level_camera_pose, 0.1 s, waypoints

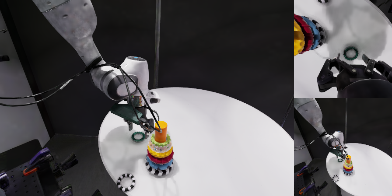R -40 480 543, -1 100 0, -82 -1 57, 88. Camera 503, 0 48 88, 100 0 0
R490620386499600500418499557088

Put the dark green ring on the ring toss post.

R489623386499600500418499557088
